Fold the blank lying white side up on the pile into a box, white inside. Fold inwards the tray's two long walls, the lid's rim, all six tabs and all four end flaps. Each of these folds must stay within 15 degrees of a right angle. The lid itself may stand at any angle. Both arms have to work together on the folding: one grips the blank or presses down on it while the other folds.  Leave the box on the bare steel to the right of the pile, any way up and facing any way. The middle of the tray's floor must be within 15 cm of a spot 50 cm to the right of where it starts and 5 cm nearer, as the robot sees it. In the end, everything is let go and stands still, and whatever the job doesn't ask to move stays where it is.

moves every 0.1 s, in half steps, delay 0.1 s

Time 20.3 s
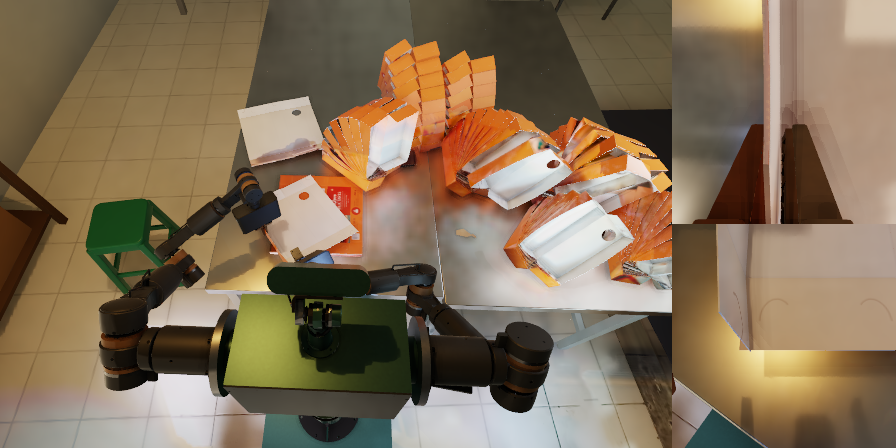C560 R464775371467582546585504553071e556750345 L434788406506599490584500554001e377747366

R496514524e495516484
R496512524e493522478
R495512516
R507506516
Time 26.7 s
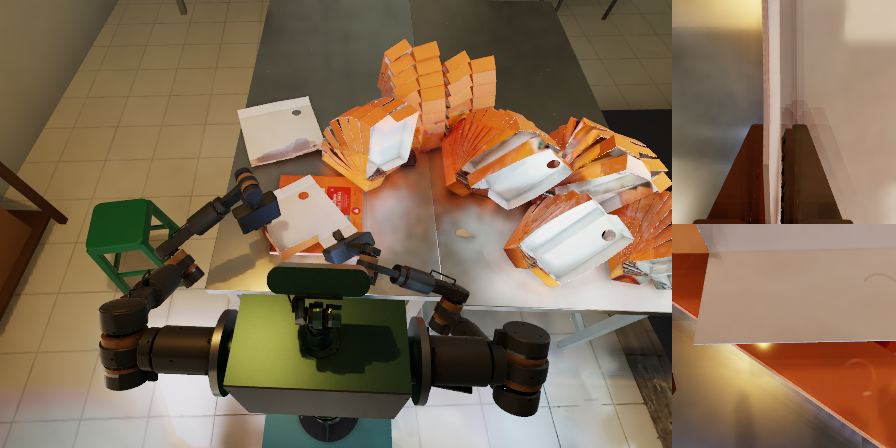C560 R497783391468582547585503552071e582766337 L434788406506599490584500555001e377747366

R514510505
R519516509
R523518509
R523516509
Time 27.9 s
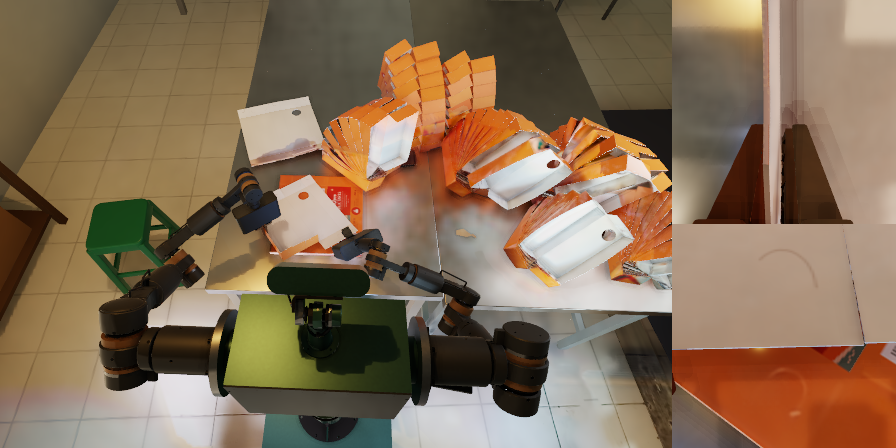C560 R503789398468583546585503552071e588766337 L434788406506599490584500555001e377747366

R495472510
R495474508
R493478513
R491480517
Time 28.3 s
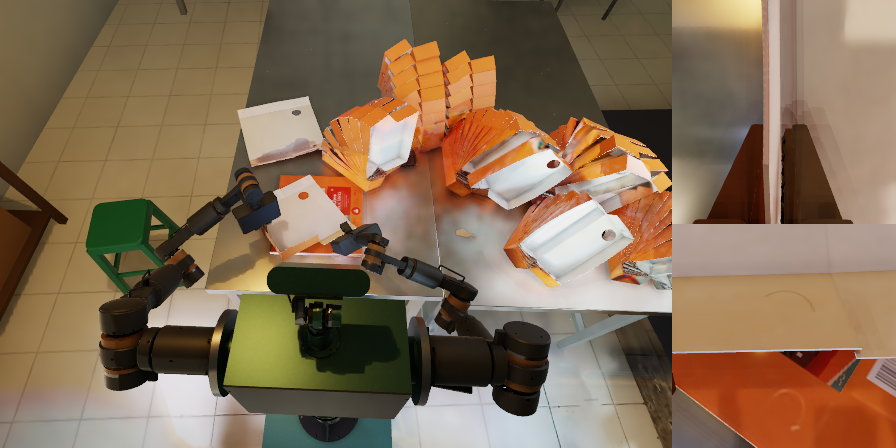C560 R501784400468582547585504552071e586763340 L434788406506599490584500555001e377747366

R489480519
R491486515
R489492517
R487494521
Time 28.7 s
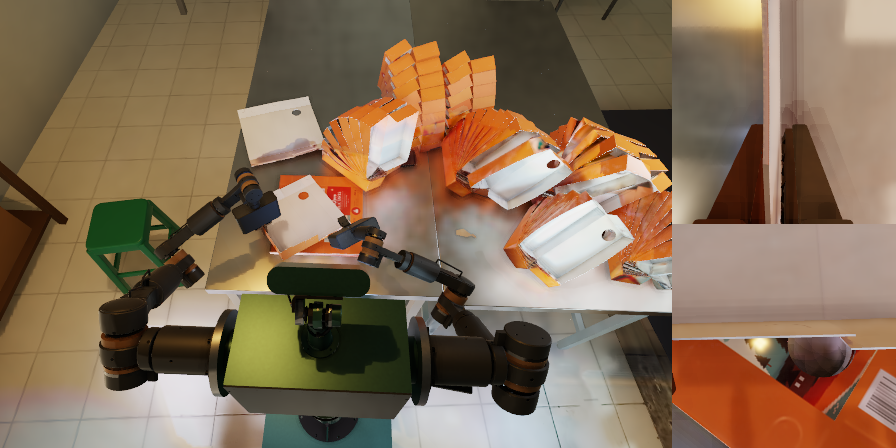C560 R499781403468583547585503552071e584761343 L434788406506599490584500555001e377747366

R489494519
R495496510
R500488500e486504495
R504478494e486504495
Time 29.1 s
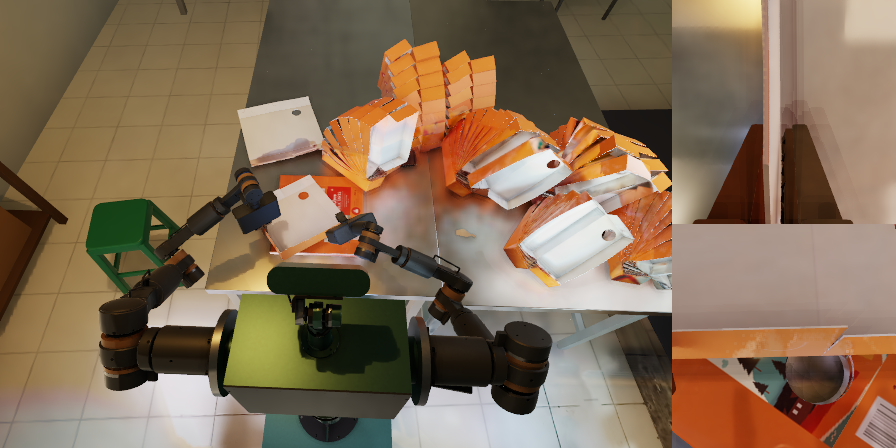C560 R498779406468582547585503552071e582759345 L434788406506599490584500555001e377747366

R501474492
R502480496
R502480496
R504474496
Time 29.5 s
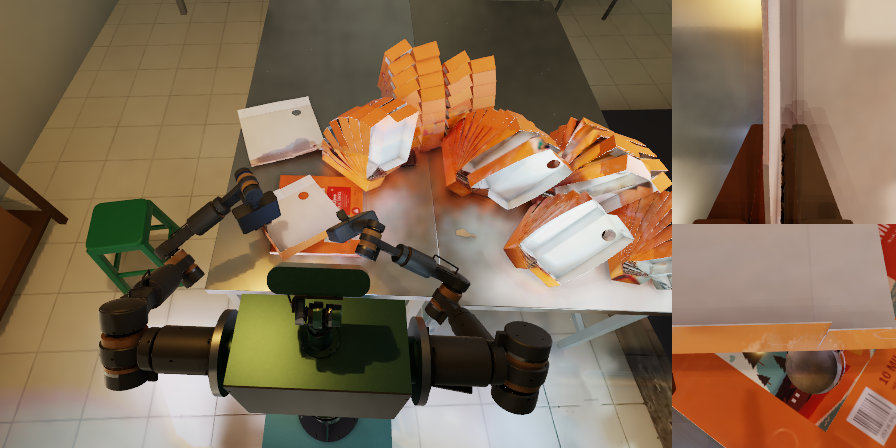C560 R499775405468583547585503552071e580759345 L434788406506599490584500555001e377747366

R504470496
R504474496e482500497
R502486498e483504493
R496496498
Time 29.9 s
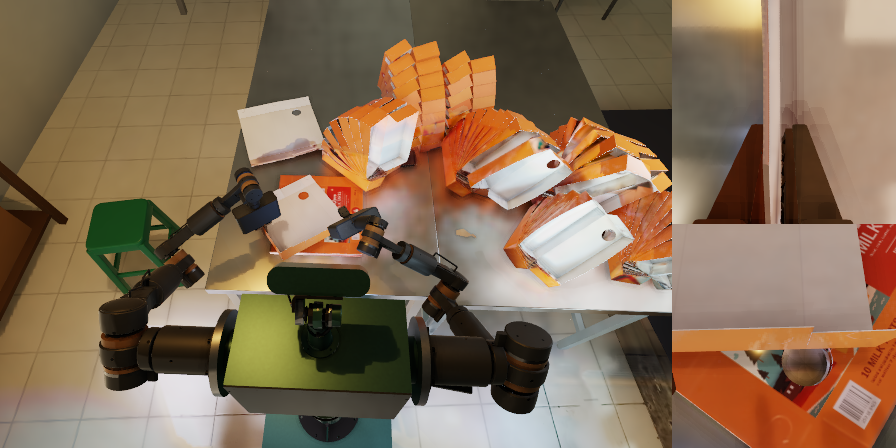C560 R500769404468582547585503552071e579758346 L434788406506599490584500555001e377747366

R498500500
hold
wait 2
R492484474502488498500e500496504
R476450417506460498500e505492508
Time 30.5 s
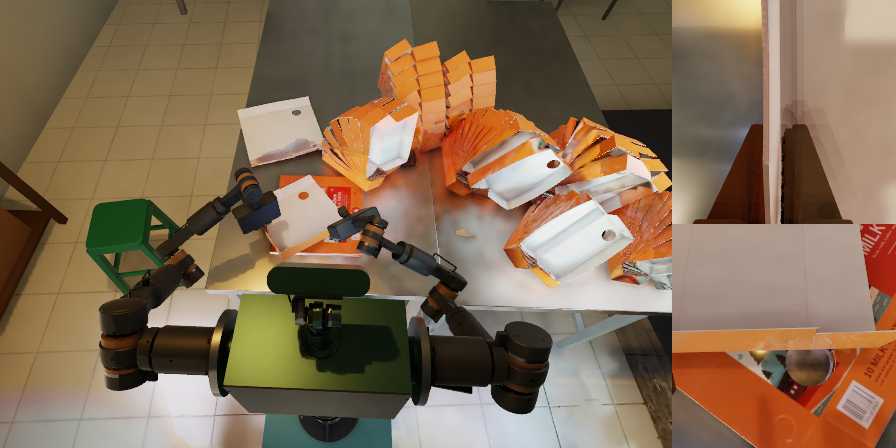C560 R499769402467583546583503555071e578758346 L434788406506599490584500555001e377747366

R472428378510442497500e507488512
R485444403510454497500e505490510
R495474458506480500500e500496504
R500496494
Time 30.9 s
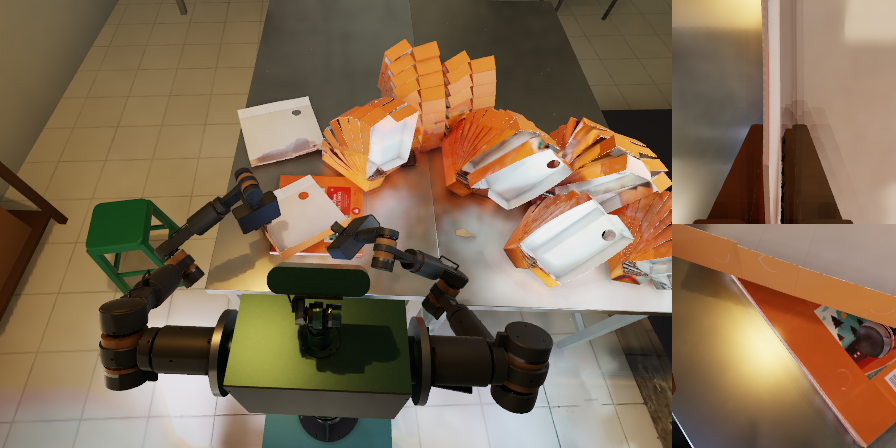C560 R494757383454581538562498579071e579757347 L434788406506599490584500555001e377747366

hold
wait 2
L494500506500510498499
L491500513500520500499
L487502519502526502499
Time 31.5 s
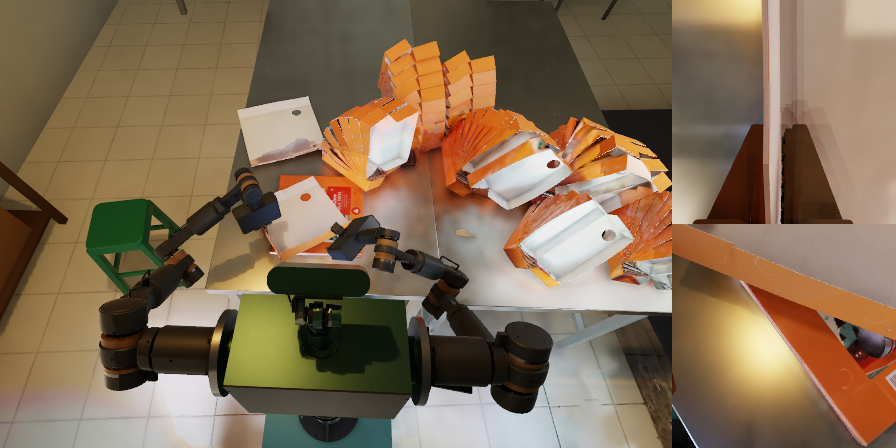C560 R495757383455581538562498579071e579757347 L433789406505599489588501548001e377747366

L488502525502532502499
L491502515502520502499
L493500517502518500499
L493504522502532500499
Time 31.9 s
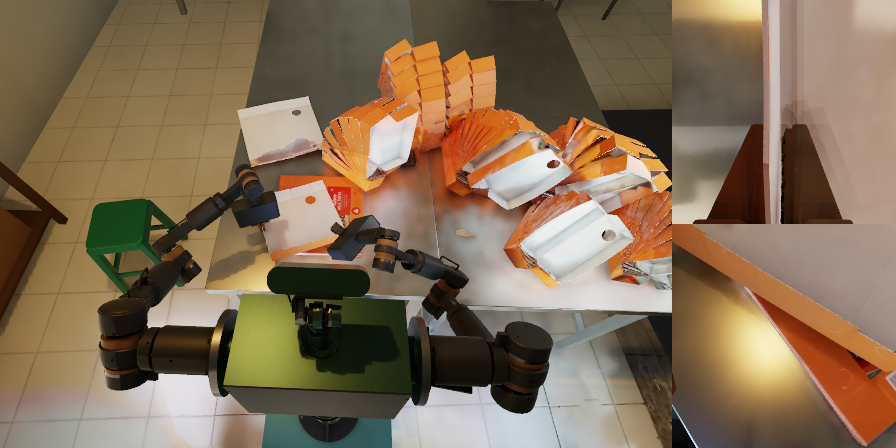C560 R495757383455581538562498579071e579757347 L431789410503599490596500529001e376743368

L495500516502520502499
L497500516502518502499
L498502524504530500499
L497500516502520500499
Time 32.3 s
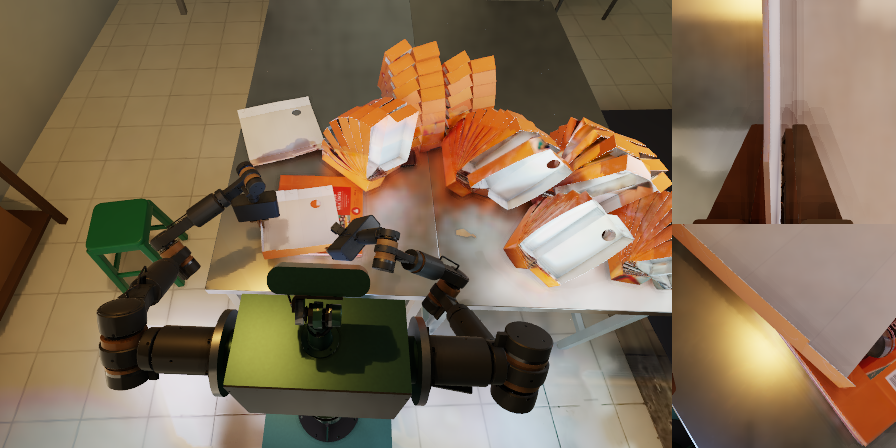C560 R495757383455581538562498579071e579757347 L430790415501600491600500509001e376740370

L499500516502520500499
L502502524502530500499
L499502516502518502499e514500503
L501502516502520500499e516502501
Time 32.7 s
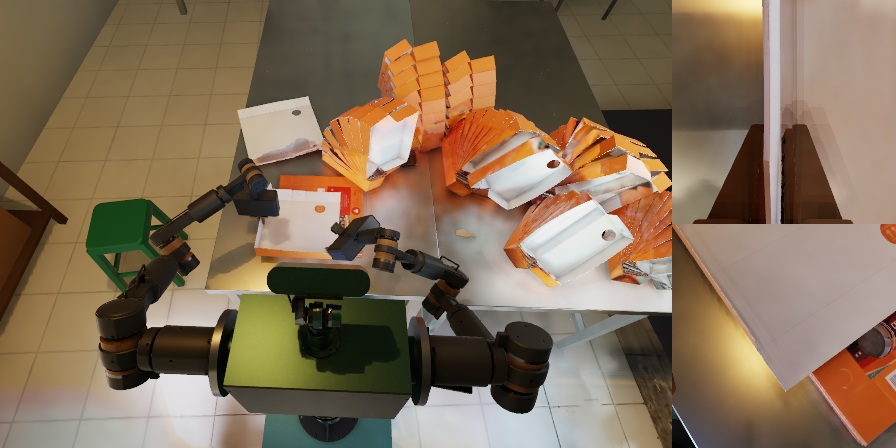C560 R495757383455581538562498579071e579757347 L430790419499600493600501493001e377738372

L509504521502532498499
L505502516502518500499
L505500516502520500499
L509502521502530500499
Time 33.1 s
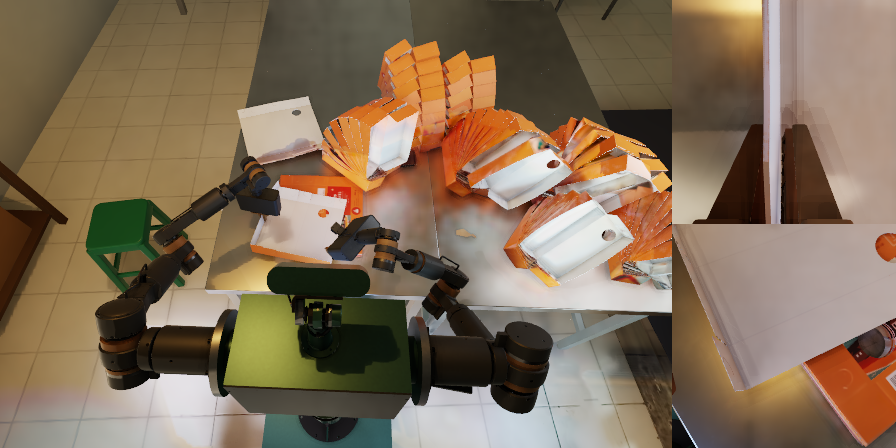C560 R495757383455581538562498579071e579757347 L431791422499600494597500474001e380737372

L507500516502518500499e520502501
L509500515502520500499e522506499
L515504519502530498499
L509502513502520500499
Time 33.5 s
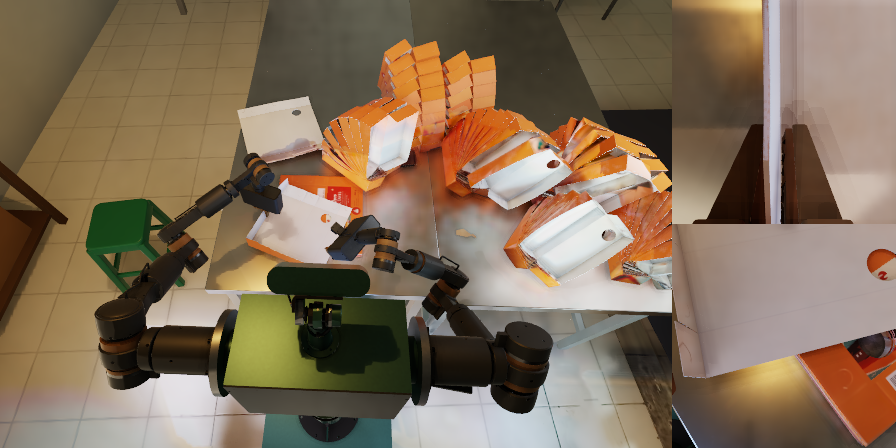C560 R495757383455581538562498579071e579757347 L433791426498600496590500456001e383735373

L511502513502520500499
L517502519502530498499
L513500513502520500499e522502501
L513500511502518500499e524506498
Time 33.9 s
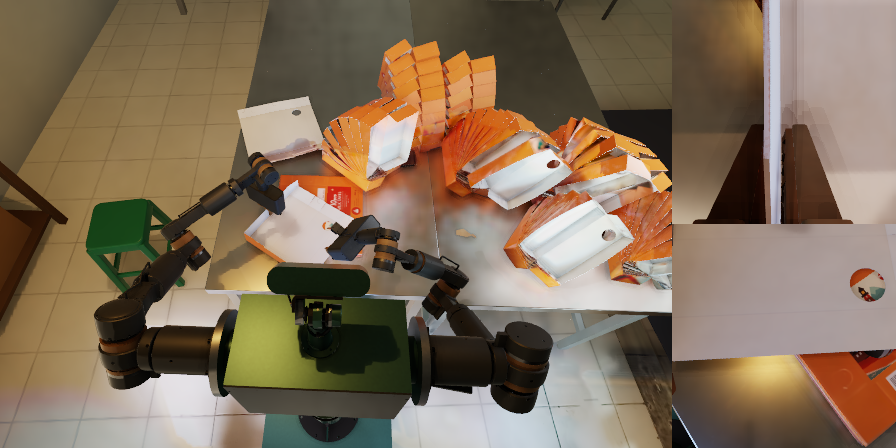C560 R495757383455581538562498579071e579757347 L435791430498600499581501442001e386734374

L523504514502528498499
L515500511500522498499
L517500509500522498499
L523500514502528498499
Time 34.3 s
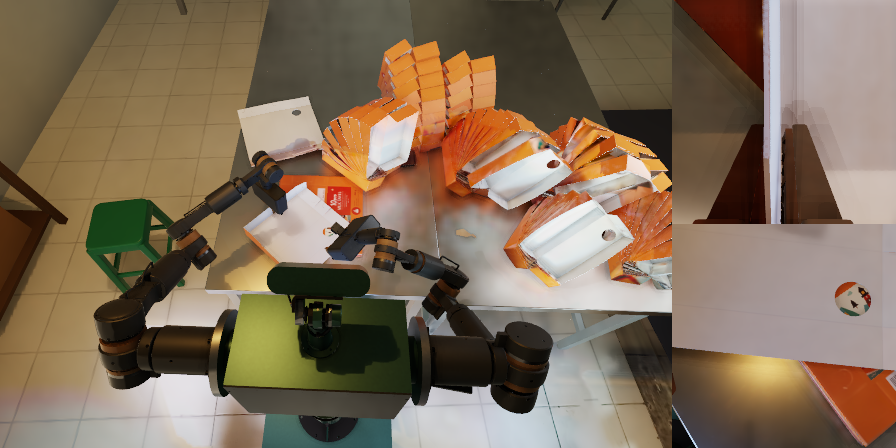C560 R495757383455581538562498579071e579757347 L439792432500600499569500428001e390733375

L519498511502520500499e524502498
L517496507502520500499e524504496
L527498508502528496499
L520498507500522498499
